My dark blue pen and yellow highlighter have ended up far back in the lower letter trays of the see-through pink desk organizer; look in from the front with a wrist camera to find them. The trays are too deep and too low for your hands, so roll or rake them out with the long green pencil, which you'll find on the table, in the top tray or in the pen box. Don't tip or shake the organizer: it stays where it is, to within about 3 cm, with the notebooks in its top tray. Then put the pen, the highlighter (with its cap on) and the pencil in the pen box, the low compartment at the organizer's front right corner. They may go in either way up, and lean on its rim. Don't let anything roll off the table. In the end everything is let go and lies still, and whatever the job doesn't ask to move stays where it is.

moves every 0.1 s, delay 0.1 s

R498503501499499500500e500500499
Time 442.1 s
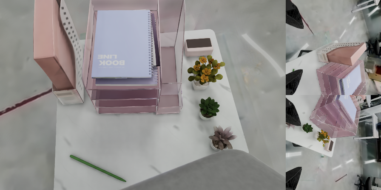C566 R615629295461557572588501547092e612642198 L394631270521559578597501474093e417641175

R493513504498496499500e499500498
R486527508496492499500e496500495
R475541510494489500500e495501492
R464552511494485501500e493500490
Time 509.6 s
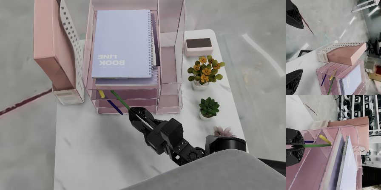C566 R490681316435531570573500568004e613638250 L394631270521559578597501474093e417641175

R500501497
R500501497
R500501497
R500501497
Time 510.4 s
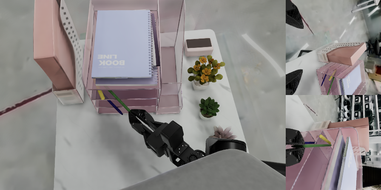C566 R490681315435531570573500568004e614638249 L394631270521559578597501474093e417641175

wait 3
R501501499e501500498
R505500499499501501497e503501493
R511498500500502503497e506502485
R517496501501503504497e509502477
R524496500501504504497e512501471
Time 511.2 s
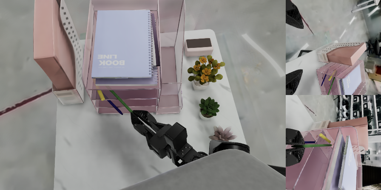C566 R494681314436529571574502567004e616638243 L394631270521559578597501474093e417641175

R530495499501504504497e514499466
R535496496502503503497e516495462
R539496494503503502497e517491460
R541497490503502500497e517487460
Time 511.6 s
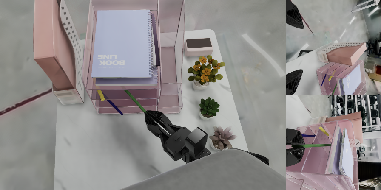C566 R505679313437525573576504564004e621637232 L394631270521559578597501474093e417641175

R540497487504501498497e517483461
R538496483505499497497e517479465
R534496480505497495497e517476468
R530496478504496494497e515474472
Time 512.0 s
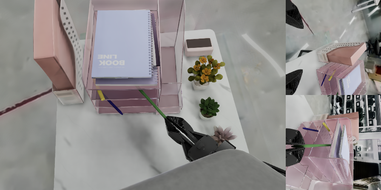C566 R521677306436522574575496566004e629629216 L394631270521559578597501474093e417641175

R524495476504494495497e514474477
R518496476504493494497e512475483
R514497478503493494497e510478487
R509495481503494496497e508482491
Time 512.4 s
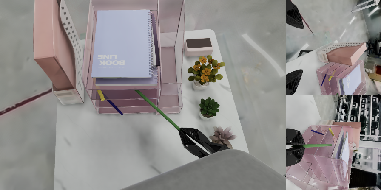C566 R528675297431523569568488572004e634620209 L394631270521559578597501474093e417641175

R506497486502495497497e505487494
R503499492501497498497e503492497
R502498498e501497499
R501498500
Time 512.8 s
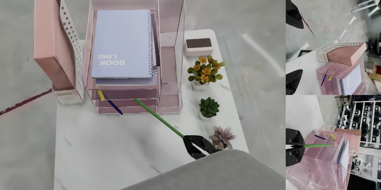C566 R530675292428524565563484576004e636615206 L394631270521559578597501474093e417641175

R500498501
R500498502
R500498502
R500498502
R500498501
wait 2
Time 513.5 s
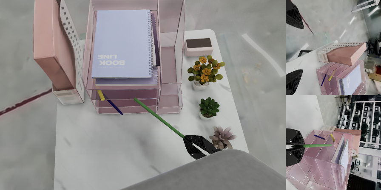C566 R530674292428524565563483576004e636615206 L394631270521559578597501474093e417641175

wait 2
R499498499499501502497e501499502
R497495497496504505497e503497507
R495495492492507508497e506493513
R497497486487510509497e508490517
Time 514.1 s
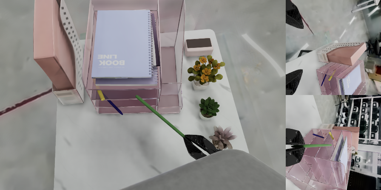C566 R530672292431522569569492572004e638613209 L394631270521559578597501474093e417641175

R504505482482513508497e509486520
R512513478480515505497e508484521
R519521474479516501497e507484519
R524524472480515499497e506484516
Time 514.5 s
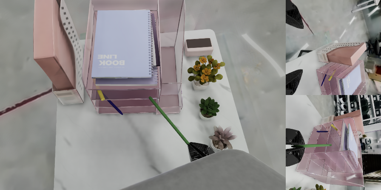C566 R535676286445536575583512555004e640608216 L394631270521559578597501474093e417641175

R523521475483511498497e505486513
R515515483489506497497e503491508
R505505492496502499497e501497503
R501502497
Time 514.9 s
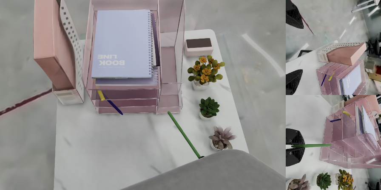C566 R543683278457552574590519539004e642604220 L394631270521559578597501474093e417641175

hold
R501502499
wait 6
R500498506498501498505
R499495511496501497500
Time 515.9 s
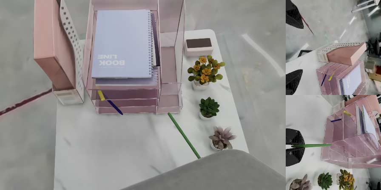C566 R543684278458553573590519539004e642603221 L394631270521559578597501474093e417641175

R497490514497501498500
R497491514497501497500
R497491515497501497500
R497489517497501497500
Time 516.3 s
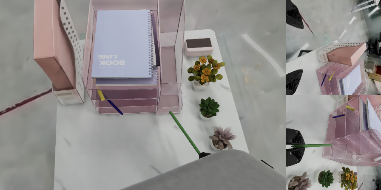C566 R543683282462560570592516536004e642602224 L394631270521559578597501474093e417641175

R497490516497501497500
R496488517498500497500
R497489516497501498500
R497489516497501498500
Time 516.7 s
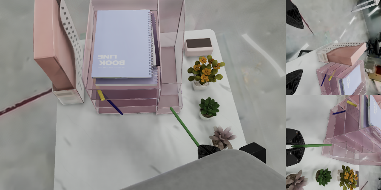C566 R542680288467567566593513534004e642603227 L394631270521559578597501474093e417641175

R497490516498501497500
R496488517498501497500
R496488517497501498500
R496488519498501498500
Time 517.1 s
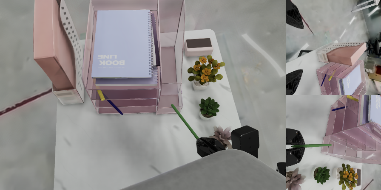C566 R542678292471573562594510532004e641606229 L394631270521559578597501474093e417641175

R497489518498501497500
R498490517498501498500
R498490517498501498500
R499492517497501497500
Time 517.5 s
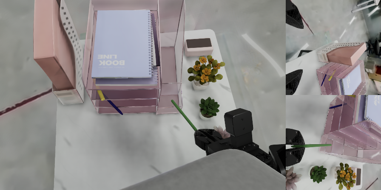C566 R541676297475577558595508531004e637613233 L394631270521559578597501474093e417641175

R497490518497501497500
R497490518497502497500
R496491517497501497500
R497492516497501497500
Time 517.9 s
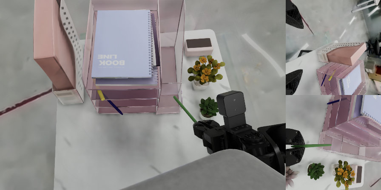C566 R541673303480582554596504529004e632620240 L394631270521559578597501474093e417641175

R498492515497501498500
R496494514498501499500
R496495515499502499500
R495496514499502499500e493496520
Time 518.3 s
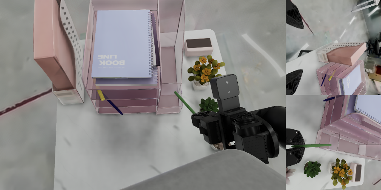C566 R540671309484585551596502527004e627624248 L394631270521559578597501474093e417641175

R496496514499502499500e495492521
R497497514499502498500
R496496515498502499500
R496496514e494493518
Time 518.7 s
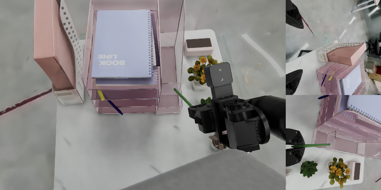C566 R538670315487587549597501524003e623623255 L394631270521559578597501474093e417641175

R497496515500502499500e496490516
R498498515500503499500
R496498515500503500500
R496498514500503500500
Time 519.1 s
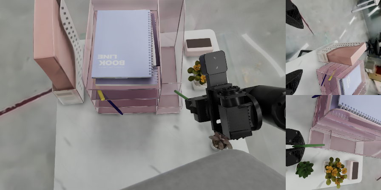C566 R537669320489587549598500521003e621621260 L394631270521559578597501474093e417641175

R495498515e495490514
R495498515501502500500e497487515
R498497512501502499500
R498499511500502499500
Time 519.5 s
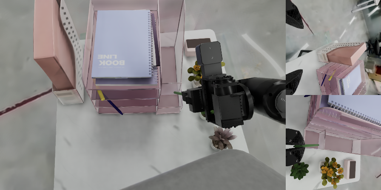C566 R535668326491587549598500517003e618619265 L394631270521559578597501474093e417641175

R497499513500502500500
R497499514500502500500e496490512
R496499515500502500500e497487513
R498499515501502499500
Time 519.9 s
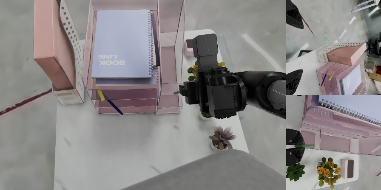C566 R534668330492587549599500515003e616617269 L394631270521559578597501474093e417641175

R497499514
R497500514500502500500
R498500515e496490510
R498501514500501500500e497488510
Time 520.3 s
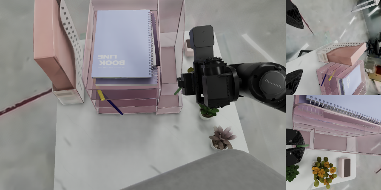C566 R532668336494587550599500512003e614616272 L394631270521559578597501474093e417641175

R500500515500502500500
R498501515
R498500511
R498501510500501500500
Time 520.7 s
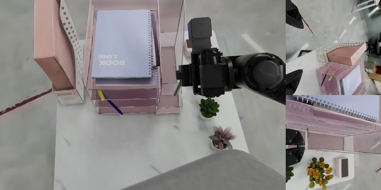C566 R532668342495587549600500510003e612613275 L394631270521559578597501474093e417641175

R498501513e495490509
R497501514501501500500e495488510
R500500515
R499501515500501499500
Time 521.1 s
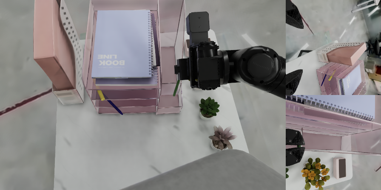C566 R531669347495587550600501508003e610610278 L394631270521559578597501474093e417641175

R499503515501501499500
R497505514502501500500
R498507512502501500500
R498505507
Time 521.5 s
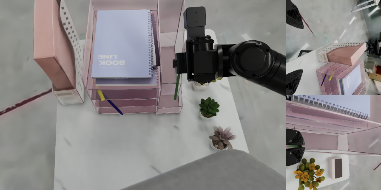C566 R531670353496586552600500507003e607610280 L394631270521559578597501474093e417641175

R499506506502500500500e499496503
R498507510e498496503
R500506509502500499500
R500502505501500500521
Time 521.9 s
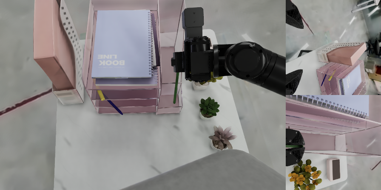C566 R530673357497584554600500506003e606609281 L394631270521559578597501474093e417641175

R499501500500500500521
R500501499500500500516
R499500499500500500506
hold
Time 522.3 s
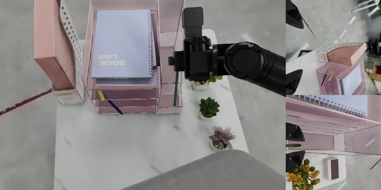C566 R530673357497584554600500506022e606609281 L394631270521559578597501474093e417641175

hold
R498500499
hold
R499497495
R500493491
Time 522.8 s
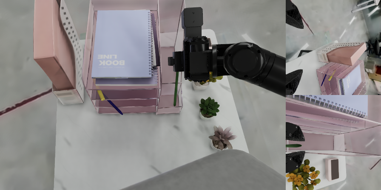C566 R530673357497584554600500506023e606609281 L394631270521559578597501474093e417641175

R501492492
R501492492
R501491491
R501490490
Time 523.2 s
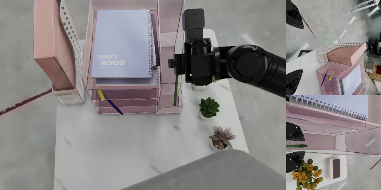C566 R530670353497584554600500507023e608609280 L394631270521559578597501474093e417641175

R501489490e508490498
R501492492e507490499
R502492493
R502491491
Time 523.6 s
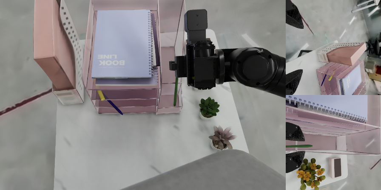C566 R530666349496584554600500506023e610606279 L394631270521559578597501474093e417641175

R501492493
R501495498
R501498501
R501498501
